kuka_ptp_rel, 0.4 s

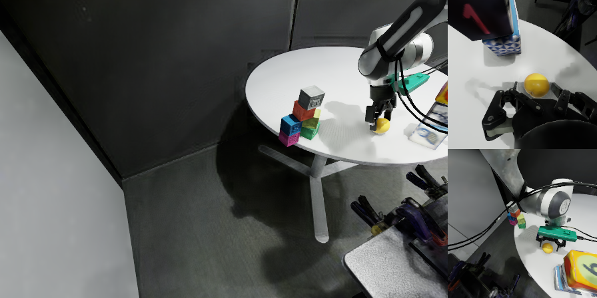R joints -12 50 -10 -103 -4 133 -24, 489 -230 26, -37 -5 -93, -15 99 0, 88. Camera 148 547 605, 65 -25 -72, -43 -90 -8

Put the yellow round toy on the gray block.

PTP_REL {A1 -0.07, A2 0.03, A3 0.09, A4 0.10, A5 -0.10, A6 -0.15, A7 0.08}
GRIP(83.9)
